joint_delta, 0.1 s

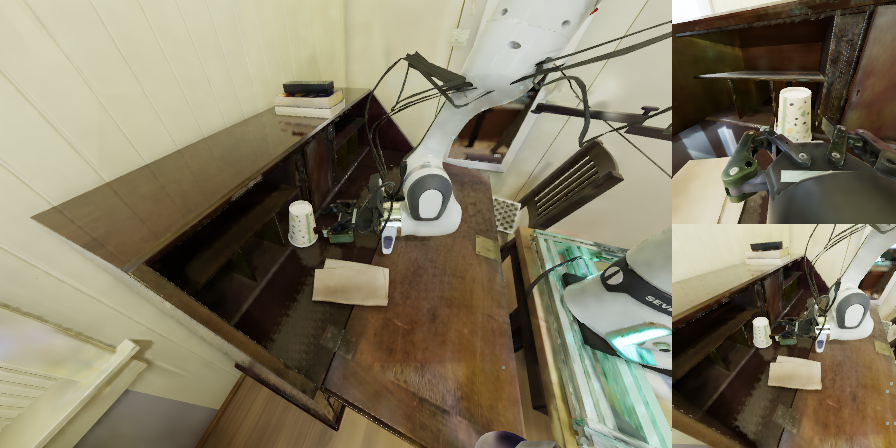R joints -24 34 21 -133 155 113 -3, 660 63 70, 95 30 -12, 30 -95 -2, 82. Camera 413 412 454, 35 -64 -69, -90 -44 -5

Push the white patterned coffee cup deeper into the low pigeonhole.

R493486504480502486489499
